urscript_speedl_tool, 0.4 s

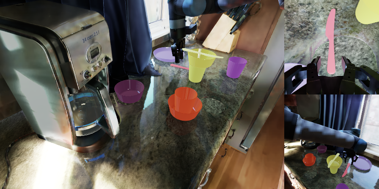R 191 378 831, 15 98 -9, -51 0 -86, 45. Camera 430, -1 59 80, 100 1 0

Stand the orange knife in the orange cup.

speedl(in_tool([-0.004, 0.002, 0.026, 0.00, 0.00, 0.00]), a=5)
rq_move(156)
